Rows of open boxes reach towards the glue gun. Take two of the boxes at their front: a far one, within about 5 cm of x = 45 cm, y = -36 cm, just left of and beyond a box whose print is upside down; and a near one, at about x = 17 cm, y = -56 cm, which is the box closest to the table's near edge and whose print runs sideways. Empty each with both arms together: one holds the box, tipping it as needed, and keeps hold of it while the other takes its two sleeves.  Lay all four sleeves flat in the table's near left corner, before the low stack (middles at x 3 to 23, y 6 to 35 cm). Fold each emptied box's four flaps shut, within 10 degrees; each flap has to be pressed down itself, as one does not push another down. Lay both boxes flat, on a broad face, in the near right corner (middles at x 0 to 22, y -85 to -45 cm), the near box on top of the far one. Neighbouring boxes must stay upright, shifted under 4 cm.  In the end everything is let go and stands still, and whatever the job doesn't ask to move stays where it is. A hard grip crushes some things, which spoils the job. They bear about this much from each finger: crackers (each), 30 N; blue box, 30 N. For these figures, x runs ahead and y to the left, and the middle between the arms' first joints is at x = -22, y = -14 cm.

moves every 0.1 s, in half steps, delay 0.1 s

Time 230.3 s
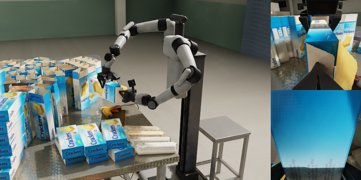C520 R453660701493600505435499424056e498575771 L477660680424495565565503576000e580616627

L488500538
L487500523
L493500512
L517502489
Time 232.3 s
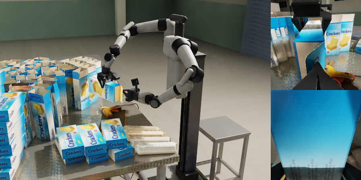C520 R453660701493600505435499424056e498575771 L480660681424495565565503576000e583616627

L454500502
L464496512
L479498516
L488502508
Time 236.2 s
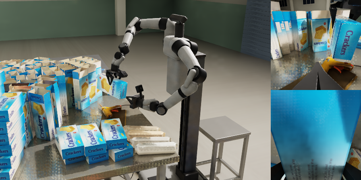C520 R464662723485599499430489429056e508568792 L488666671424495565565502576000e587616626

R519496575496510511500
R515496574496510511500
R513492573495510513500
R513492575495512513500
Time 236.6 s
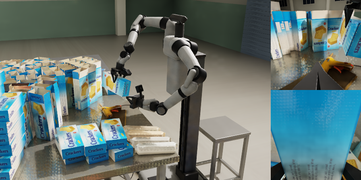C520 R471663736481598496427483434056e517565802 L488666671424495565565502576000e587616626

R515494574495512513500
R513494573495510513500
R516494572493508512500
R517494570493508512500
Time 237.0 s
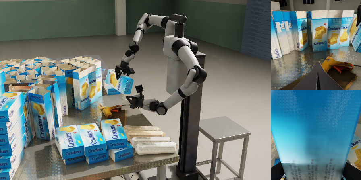C520 R476664751474596494424476439056e529562811 L488666671424495565565502576000e587616626

R510496572494510511500
R503496573494510511500
R496496569495508513500
R490500569495508513500
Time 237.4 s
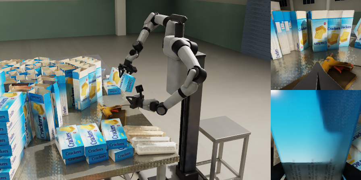C520 R480664764469595491423469445056e542562818 L488666671424495565565502576000e587616626

R477504573493508512500
R474504576494510511500
R477508575496510511500
R480512571497508509500
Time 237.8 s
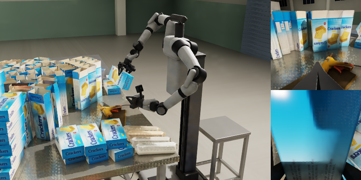C520 R475665777461591489422461451056e550562820 L488666671424495565565502576000e587616626

R481514574495508509500
R479512575495510509500
R480512576495510509500
R480510571495510509500
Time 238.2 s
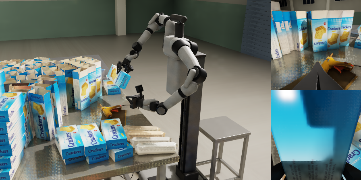C520 R471668792455588488422454456056e551563821 L488666671424495565565502576000e587616626

R478508571493510508500
R476510570493508508500
R478512571495508509500
R480512567495508509500
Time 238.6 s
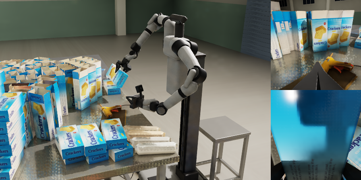C520 R467670807449585487423448464056e549563821 L488666671424495565565502576000e587616626

R476510564493508508500
R476510566493508508500
R478512564495508509500
R478514564495508509500
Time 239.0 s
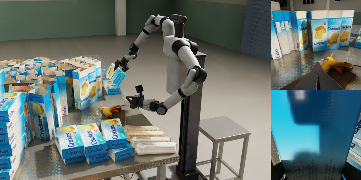C520 R463672821443581487424442470056e543566820 L488666671424495565565502576000e587616626

R478514564493508508500
R473520561493508506500e459534502
R469530555495506507500e454544502
R481534551497504503500
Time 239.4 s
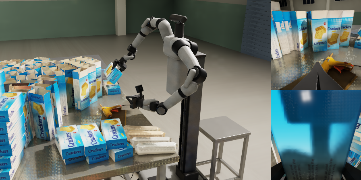C520 R455673833436576486427435478056e534571820 L488666671424495565565502576000e587616626

R492552544
R469548527500502500500
R466538500
R486536491
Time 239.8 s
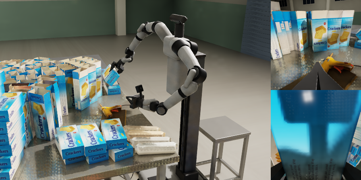C520 R450681842436576488427435479056e526580819 L488666671424495565565502576000e587616626

R497518497498500499535
R495502502499502502535
R505502504499502502523
R514506507501500498505
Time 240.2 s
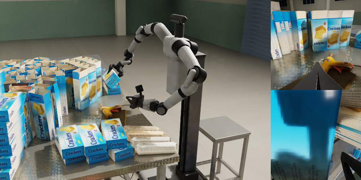C520 R450685840437576487427435479087e523584818 L488666671424495565565502576000e587616626

R531516514502500494500e514500514
R546524515503500492500e516500514
R556526523504502489500
R550522525507500488500
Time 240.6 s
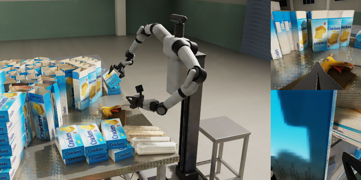C520 R454688841438577486425437480090e525584820 L488666671424495565565502576000e587616626

R531508520507500494500
R523508513504500495500
R524506511504500495500
R521502512504500495500
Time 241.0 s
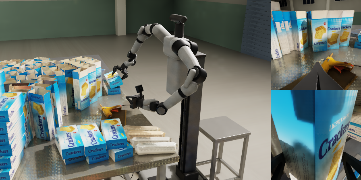C520 R460690843442580488422440479090e526584820 L488666671424495565565502576000e587616626

R520502514505500493500
R514500514504500495500
R516500510
R516500508504498495500
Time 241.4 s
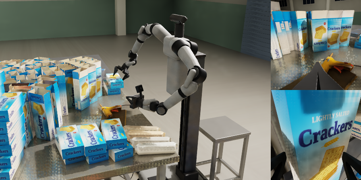C520 R463691845444582489421443479090e527583820 L488666671424495565565502576000e587616626

R516500508504498495500
R512500507
R506498507
R504496506
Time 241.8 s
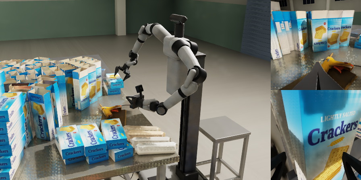C520 R465692845446583489419445479090e527583820 L488666671424495565565502576000e587616626

R502496505
R502496505
R502496505
R500498504
hold
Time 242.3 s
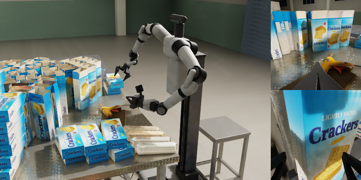C520 R466691845446584489419445478090e528582821 L488666671424495565565502576000e587615626

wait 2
R503474503 L507486494501500498540
R507448505 L515470488501500498540
R505430510 L516466487500500500540
R505434510 L509470486499500502540
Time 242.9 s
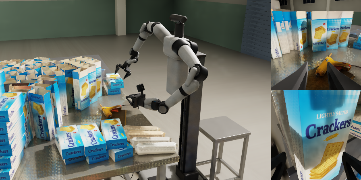C520 R467685846446584490419446477090e531578821 L490664670424495564564500576036e589612625

R506448502 L507478492500500500540
R507460498 L507482494500500500533
R505478498 L503486497499500502517
R507468498 L507478492499500502506
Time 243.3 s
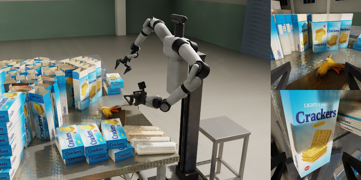C520 R467675847445583491420445478090e538570822 L492660668423496564564501577087e590607624

R510450495 L514466490
R504458500 L509472488
R500482504 L502486494
R500502496
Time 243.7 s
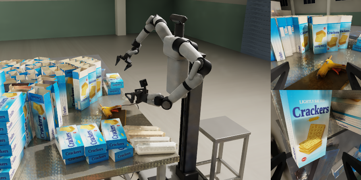C520 R469668848445583491420445478090e543566822 L494656666423495564564501577089e592603624

R498502493 L499496504
R499502491 L499496502
R501504492 L499496502
R500504494 L499498502
R500502496
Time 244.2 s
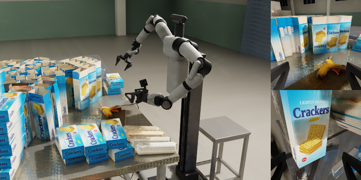C520 R469668847446583491420445478090e543566822 L494656667423495564564501577089e592603624

hold
hold
hold
hold
